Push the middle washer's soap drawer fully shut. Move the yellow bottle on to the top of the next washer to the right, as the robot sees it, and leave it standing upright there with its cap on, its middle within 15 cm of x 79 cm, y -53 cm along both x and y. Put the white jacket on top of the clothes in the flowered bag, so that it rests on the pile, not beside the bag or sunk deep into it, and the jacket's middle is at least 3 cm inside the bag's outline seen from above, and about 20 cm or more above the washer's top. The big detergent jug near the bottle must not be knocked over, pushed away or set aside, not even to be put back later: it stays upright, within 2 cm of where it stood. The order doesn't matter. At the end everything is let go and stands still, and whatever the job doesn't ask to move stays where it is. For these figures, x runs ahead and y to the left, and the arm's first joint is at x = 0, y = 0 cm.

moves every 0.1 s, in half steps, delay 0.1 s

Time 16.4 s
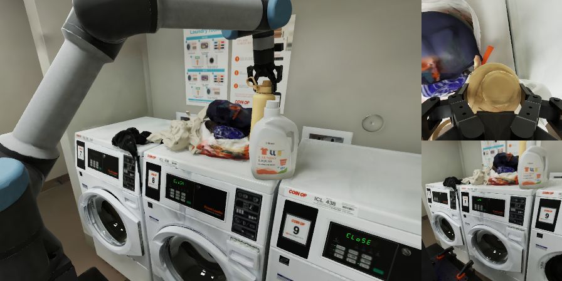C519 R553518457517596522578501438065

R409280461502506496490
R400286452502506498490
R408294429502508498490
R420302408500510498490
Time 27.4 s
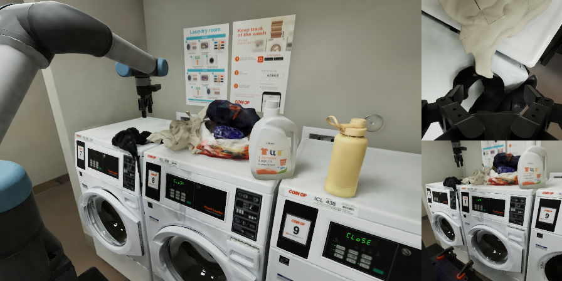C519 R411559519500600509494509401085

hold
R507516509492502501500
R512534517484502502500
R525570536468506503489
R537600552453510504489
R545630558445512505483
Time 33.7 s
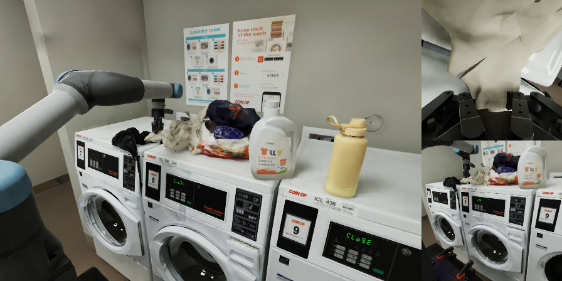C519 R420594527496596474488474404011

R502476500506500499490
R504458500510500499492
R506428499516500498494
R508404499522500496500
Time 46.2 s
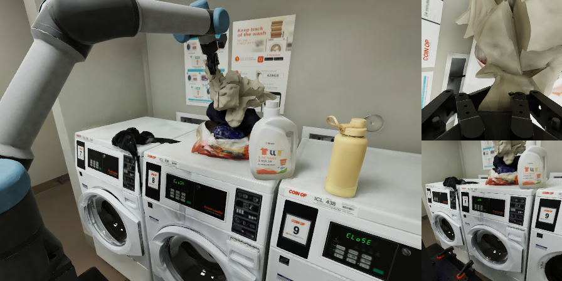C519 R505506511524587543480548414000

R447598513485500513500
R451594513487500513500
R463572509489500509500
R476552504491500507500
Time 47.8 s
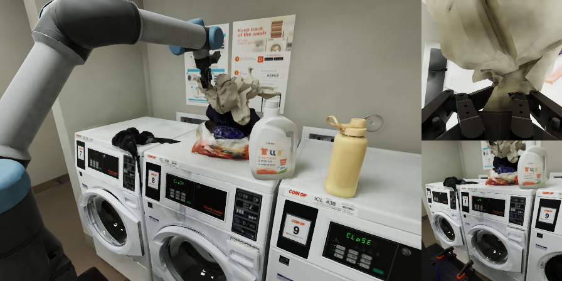C519 R496522514518592535477539411000

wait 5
R503506510
R506516521
R509526533
R510536543
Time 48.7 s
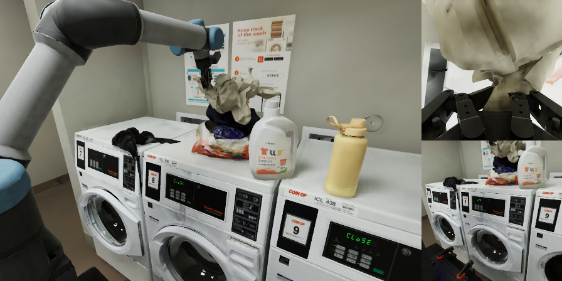C519 R496523514518592535477539411000

R510540547
R509542549
R507532537500500500540
R506524527500500500540
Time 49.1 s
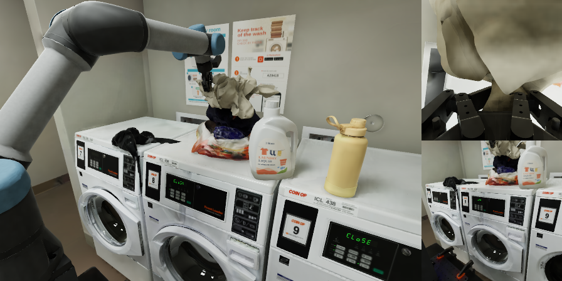C519 R497527519519592535477539411000

R502516516500500500540
R501510508500500500540
R500508504500500500540
R500508504500500502540
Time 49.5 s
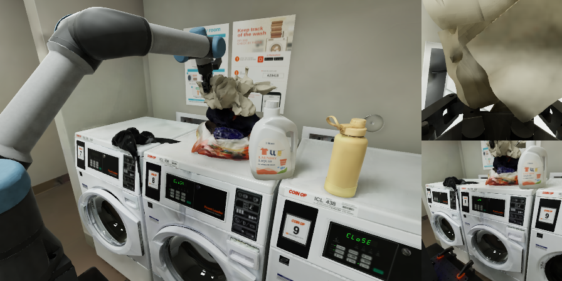C519 R498529522519592536477539411035

R500506502500500502540
R500506502500500502540
R500504502500500500530
R500502502500500500515
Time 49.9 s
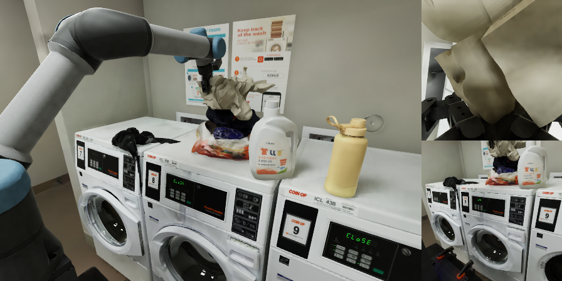C519 R498530522518592536477539411075

R500498500500500500505
hold
R500496500
R500496500
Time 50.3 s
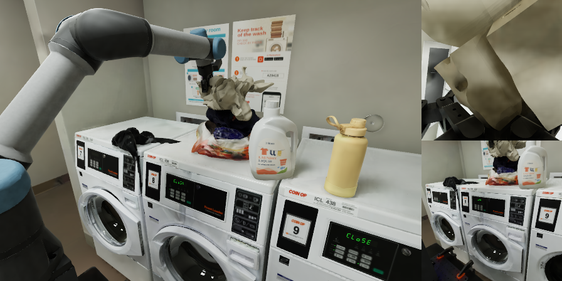C519 R498530522518592535477539411085

hold
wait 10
R497482494
R493466487
R490446479
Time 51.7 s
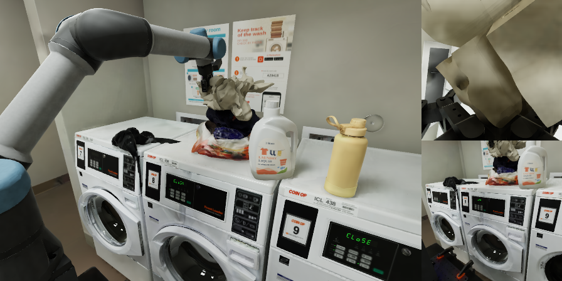C519 R498530522518592535477539411085

R486430475
R483412466
R481398462
R476382456502498498500
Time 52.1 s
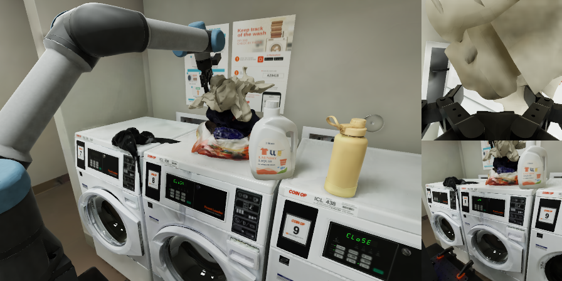C519 R496523519518592535477539411085

R473370449502496496500
R457364442507482485500
R444360436512468475500
R430370435517452463500
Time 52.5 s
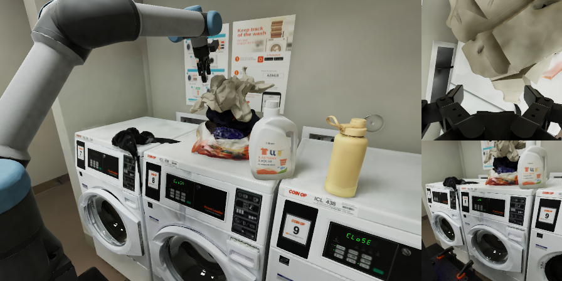C519 R493508513519591537480540410085

R422382434520442454500
R417396438523436450500
R417406440523436448500
R426424449520444456500
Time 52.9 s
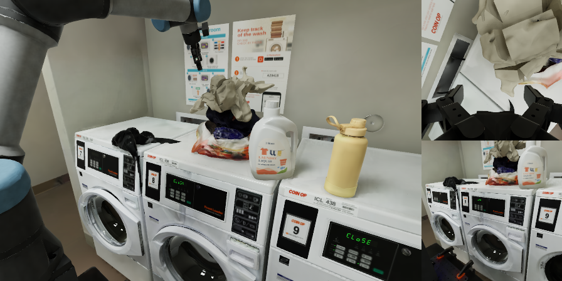C519 R485494506524584548507548413085

R438438458517452463500
R457460470512468475500
R472474481507480485500
R483486488505490490500
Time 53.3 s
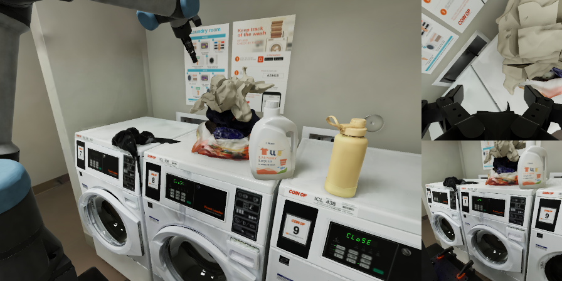C519 R477486501526576560533551420085

R491494493502494496500
R494496497
R496498498
hold
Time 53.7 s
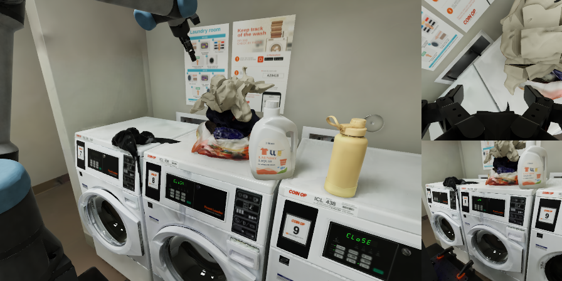C519 R476485500526574561537551422085

hold
hold
hold
hold
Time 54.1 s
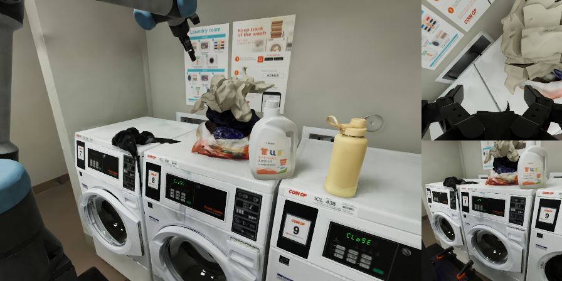C519 R476485499526574562537551423085

hold
hold
hold
hold
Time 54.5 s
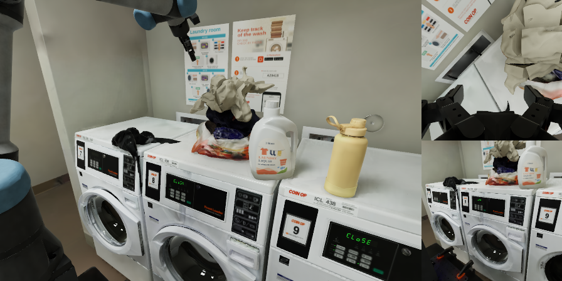C519 R476485499526574562537551423085

hold
hold
hold
hold
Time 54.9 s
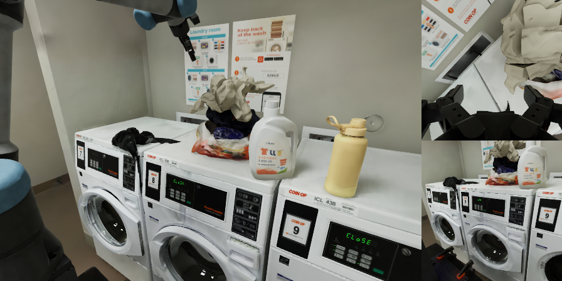C519 R476485499526574562537551423085

hold
hold
hold
hold
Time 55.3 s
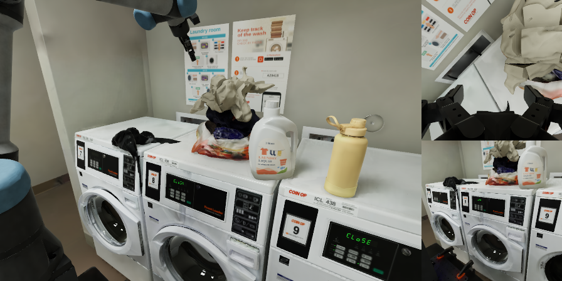C519 R476485499526574562537551423085

done
